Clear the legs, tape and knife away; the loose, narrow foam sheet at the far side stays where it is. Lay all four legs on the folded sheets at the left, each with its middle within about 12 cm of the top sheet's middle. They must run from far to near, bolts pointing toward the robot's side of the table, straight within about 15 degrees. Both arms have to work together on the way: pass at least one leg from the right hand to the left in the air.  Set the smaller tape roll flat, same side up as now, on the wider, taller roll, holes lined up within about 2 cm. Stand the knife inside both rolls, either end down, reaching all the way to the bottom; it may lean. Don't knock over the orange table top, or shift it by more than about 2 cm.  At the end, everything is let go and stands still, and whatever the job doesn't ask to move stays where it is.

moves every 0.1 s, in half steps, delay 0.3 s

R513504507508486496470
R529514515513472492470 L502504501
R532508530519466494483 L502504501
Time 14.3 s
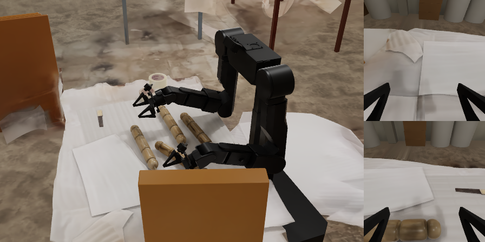C534 R444772670411534469467499594099e550787721 L484776563412537470466497594099e597788592

R536516536520468492500 L500504500
R535516532520468492500
R534516529520468492500 L501504498
R533516531520468492500
R533518531520468492500
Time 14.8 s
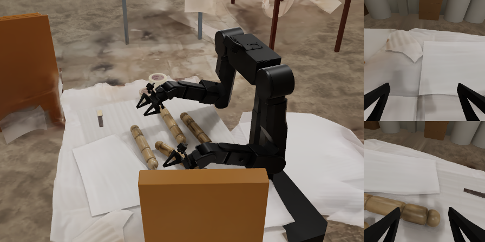C534 R450774672424542450442492581069e547781738 L484776563412537470466497594099e597788592

R533522533520468492500
R533526533520470490500
R531530537523470489500
R533530533521468488500
R530530534521468488500
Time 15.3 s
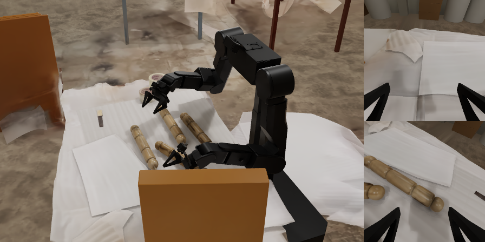C534 R459775676444553436419485557069e542769757 L484776563412537470466497594099e597788592

R530530530521468488500
R528526529520470490500
R524520528520468490500
R522516527520468492500
R519516530520470492500
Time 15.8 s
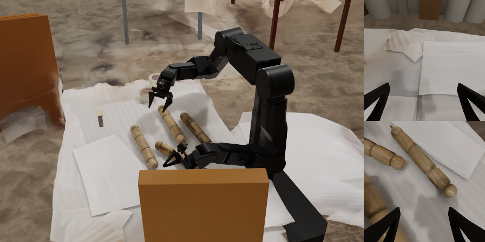C534 R468779683469567433405484527069e535755770 L484776563412537470466497594099e597788592

R524518528519468490500
R524518528520468492500
R518514528517472493500
R517514523515478493500
R510512519513484494500
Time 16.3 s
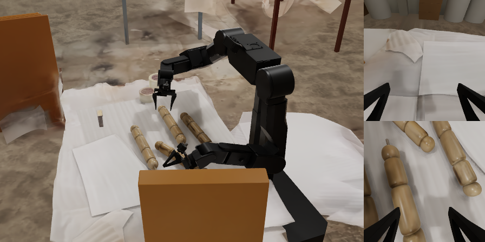C534 R477782688496578438401489493069e526743775 L484776563412537470466497594099e597788592

R504508512508490496500
R502508511507492498500
R506508513510490497500
R507508515510488495500
R505508515510488497500
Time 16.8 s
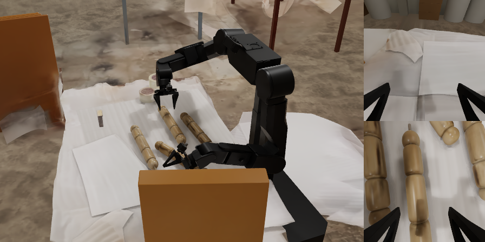C534 R481784691509584446403494475069e520737775 L484776563412537470466497594099e597788592

R505510515508490496500
R503506510505494498500
R497504509
R495502507
R495504507
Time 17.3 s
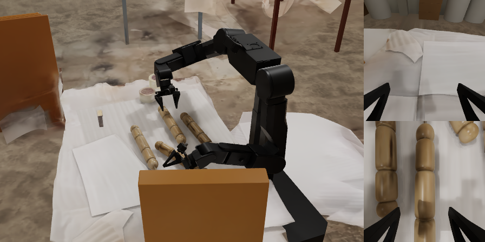C534 R484785693517586452407498463069e517735775 L484776563412537470466497594099e597788592

R496504505
R496504505
R497502503
hold
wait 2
R500530500
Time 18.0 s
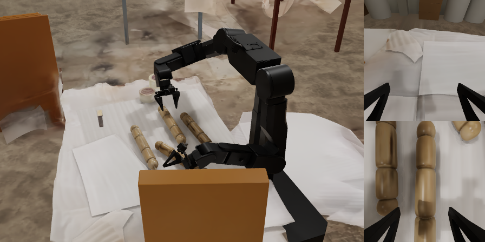C534 R484785694517587453407499463069e516735774 L484776563412537470466497594099e597788592

R499552497
R501562492
R512542485496504494500
R512536491498504495500e509520493
R509534493e505514493
R508536494
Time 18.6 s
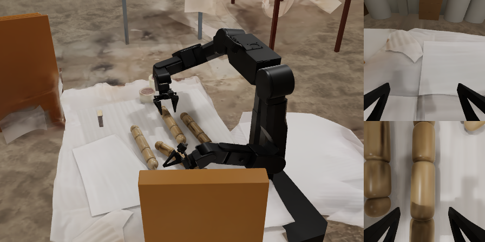C534 R482793694517587454407498463069e517740772 L484776563412537470466497594099e597788592

R512534491
R513530488
R514528490e504510495
R510524491e499502497
R512524496
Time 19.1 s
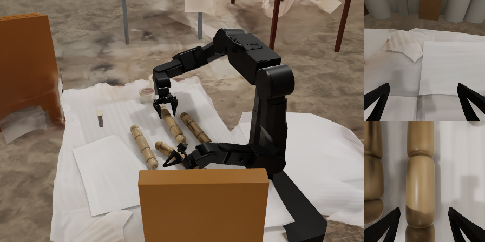C534 R482798694516587454407498464069e518743771 L484776563412537470466497594099e597788592

R509522499
R506516496
R505510493e497498501
R508508490e497498501
R510508497
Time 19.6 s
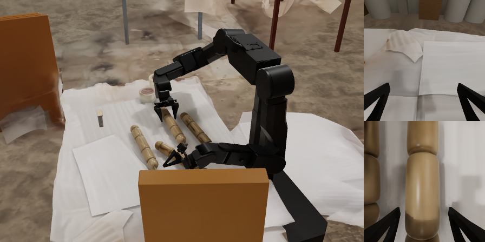C534 R482802694517587454407499464069e518744770 L484776563412537470466497594099e597788592

hold
hold
hold
hold
hold
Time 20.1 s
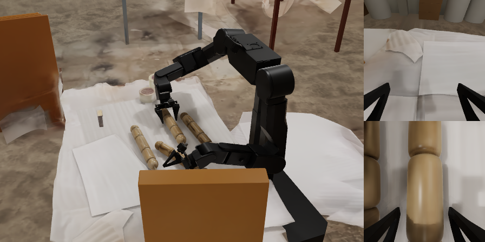C534 R484804693518586453407500464069e518744770 L484776563412537470466497594099e597788592

R501500498500500500460 L500500500500500500475
R501500498500500500460 L500500500500500500475
R501498498498500499460 L500500500500500500486
R503498499498500499460
R501500498500502500460
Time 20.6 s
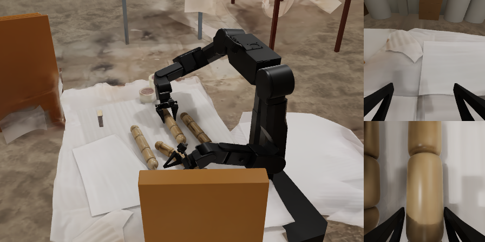C534 R483804693518587453407500464052e518744770 L484776563412537470466497594080e597788592

R503500499500500500460
R503470499 L501490515498512495500
R504440495 L502480530494526487500
R498440499 L503472522492522493500
R491442478495496513490 L500464523491522495500
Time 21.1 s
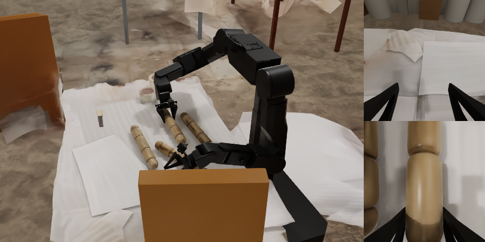C534 R483803693518587454406500465048e517743771 L484777563412539471468497595072e597787591

R495440456491498518490 L497468537493528491500
R503446456490494516490 L498468525491522495500
R499452449489494519490 L498468525491524495500
R490456439487496525490 L499472540491532488500
R494464447487496519490 L498474523489522494500
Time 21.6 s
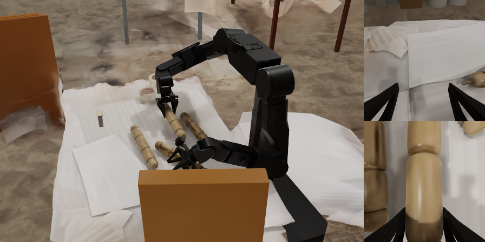C534 R484793689513587453407495464048e516738773 L485774571413548488488503599072e598785582

R501468432483496517490 L496472522491522495500
R496474428485496524490 L501482539492530487500
R499470413482494527490 L497472539489534490500
R505470408480494525490 L499472540489536490500
R501472413480496527490 L502482541488536485500
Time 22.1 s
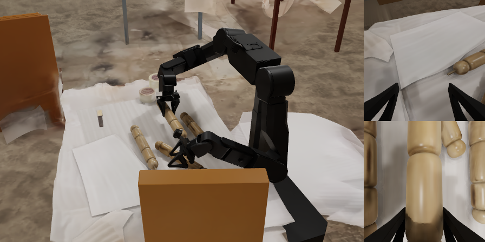C534 R482787680500586448410478463048e515742770 L486771579418557506511506599072e594782573

R499472413480494527490 L499482538490536486500
R504472412480494525490e500552447 L497486537490534486500e455452429
R505474415480494525490 L499494533488532485500e454444422
R505472415482494526490 L503502533487536483500
R508472412480494525490 L500502536489536483500
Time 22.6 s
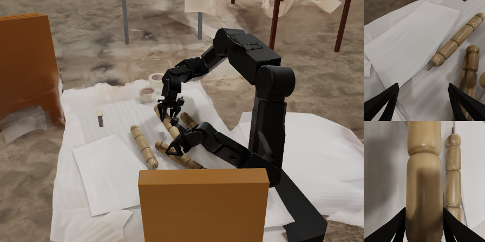C534 R481784664484579440418455463048e516755761 L487766590429566525541509591072e585777562

R509470410480492525490 L495502537489534483500e442444449
R508470413480494525490 L498502535491532484500e439434446
R507474439486496516490 L499506508489518490500
R511476445487494512490 L498508512493516491500
R503474444488496517490 L501508522493522489500e459454473
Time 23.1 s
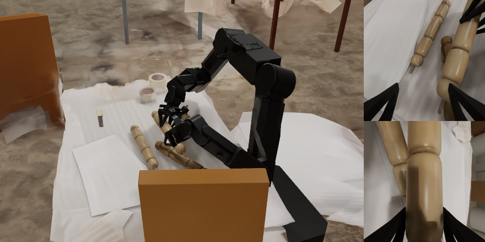C534 R479781645467565431434432468048e517766748 L488764603452577542571507570072e571764547

R500472441486498516490 L496504524493520489500e453442466
R507476456488496509490 L496500501491510495500
R503484467493498508490 L499508502496508494500
R499482466491498507490 L502508507496510492500e478458479
R501480462489498507490 L501508509496510492500e473448475
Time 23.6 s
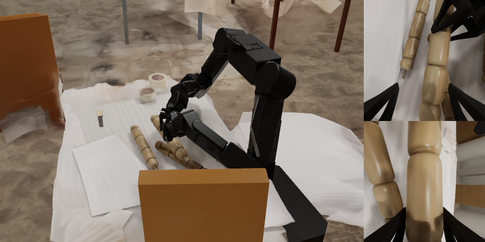C534 R479779635461556427444423471048e516770741 L488764608465582545583505556072e562754540

R497482467491498507490 L497502497493508495500
R499488472494498506490 L498506499496506494500
R497486471494500506490 L500508506496508494500e478460486
R498484470492500506490 L497502508497508497500e473448480
R498484470492498506490 L497502497492506497500
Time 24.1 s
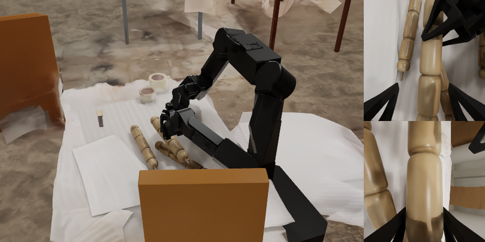C534 R479778630459551424449418473048e515771738 L488765610472585546587502549072e556746536

R499486478494498504490 L499506491
R499486485 L499506496e498486495
R498484487 L499502496e498488495
R497484486 L498502493
R497484486 L498502493
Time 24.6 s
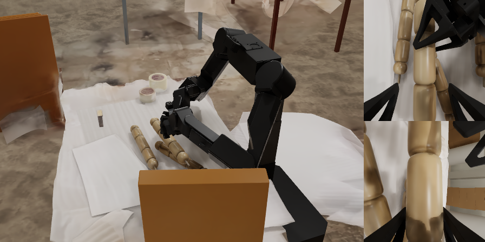C534 R479778627458548423452416474048e515772736 L488765613477586546590501544072e552740535

R497484486 L498502495
R500488489 L498500495
R499496496
hold
hold
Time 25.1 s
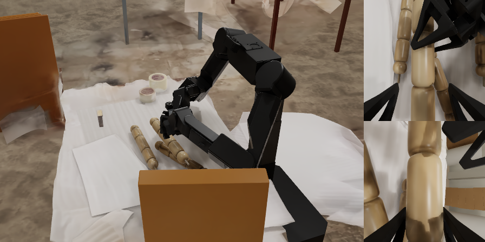C534 R479777626457547423453416475048e514772735 L488765612477586545590501544072e552739534

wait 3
L496520505
L494534511
L493542513
L500530513e493494502
L501528515e489492500
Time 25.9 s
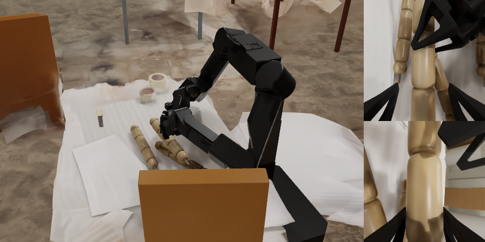C534 R479776625457546422453415475048e514772735 L488766612477586546590500544072e552738534

L502524511
L493516508
L495516509
L497518509
L498518512
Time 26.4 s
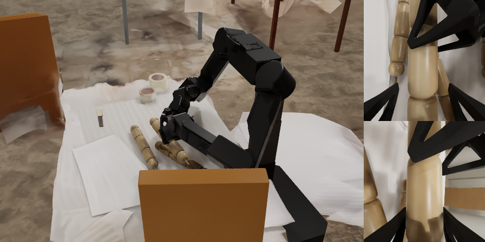C534 R479776625457546422453415475048e514772735 L487773613478586545589499545072e551738534

L497518516e491502507
L501516515503500499500e492502506
L500510511
L499502508
L499502508
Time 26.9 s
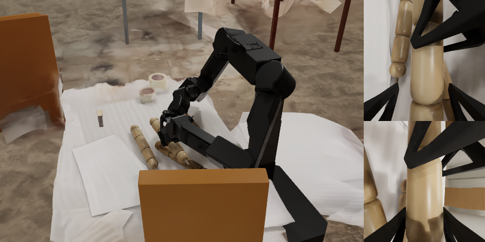C534 R479777625457546422453415475048e514772735 L486776613477586545589500546072e550738535

L499502508
L499502508
L499502508
L500500506
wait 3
L499498502499500502460
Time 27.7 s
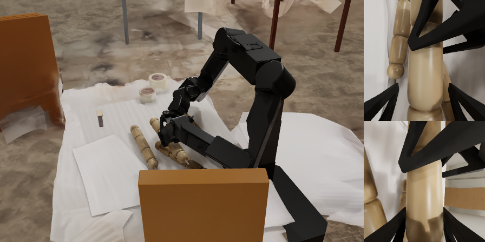C534 R479777625457546422453415475048e514772735 L486777614477586545589499546072e550739535

L499498502499500502460
L501498503500502500460
R504500499 L502500501500500500460
R504500499 L500500500500500500460
L500500500500500500460
hold
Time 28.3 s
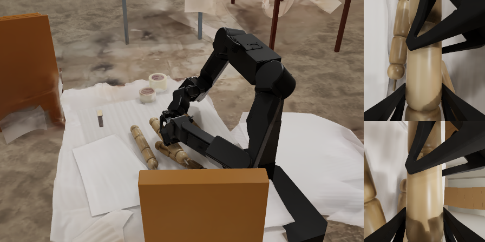C534 R479776625457546422453415476048e514772735 L486777614477586545589500546048e550739535

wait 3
R502498501500500500520
R503498499500500500520
R501498498500500500519
R497506503
R494508504
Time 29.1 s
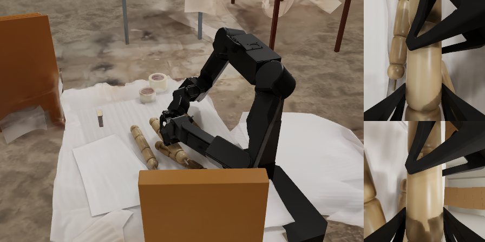C534 R479776625457546422453415476048e514772735 L486777614477586545589500546048e550739535

R494508504
R496508505
R504496531501504496500
R516486557502506494500
R522472574501506498500
R523486555
R514496556500508494500 L516500478500492500490
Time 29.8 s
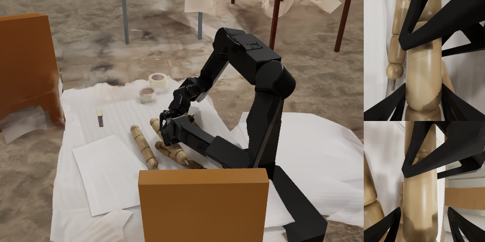C534 R480774626457546422452415477067e515772736 L486778615477587545589500545048e550739535

R505500570501516485500 L533502456500482500490
R502506590503520484500 L548500443500478500490
R503502558503512492500 L534498453497486501490
R499504555501512490500 L531492460499488504490
R496506564500516483500 L536492453501482504490
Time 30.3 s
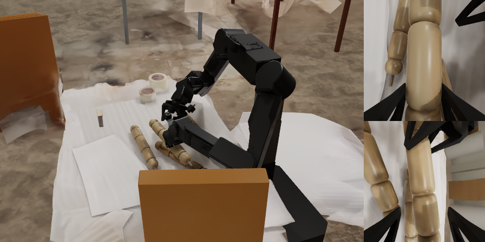C534 R482771639454548425445418481067e521770746 L488778613475586544586499550048e553739534

R493514580503520484500 L544490448501480504490
R492514576503520484500 L552502432496476501490
R495512575502520482500 L547498440499478502490
R492512571503520484500 L547492447499482502490
R491514573505520485500 L546496442497480501490
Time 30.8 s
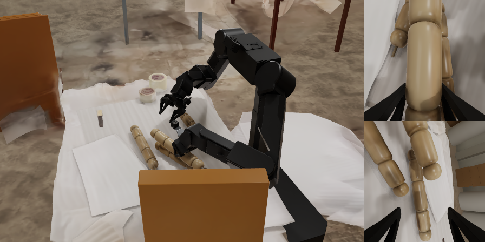C534 R479772655450554432433427491067e529765757 L497779599468587538575498567048e570736527

R492516571504520482500 L547494440499478502490
R489518573504520482500 L547496445497480501490
R487520572505520480500 L549496441496478501490e572460488
R485522577505522480500 L549494445499478502490e572456490
R484522575506522483500 L547494447499480502490
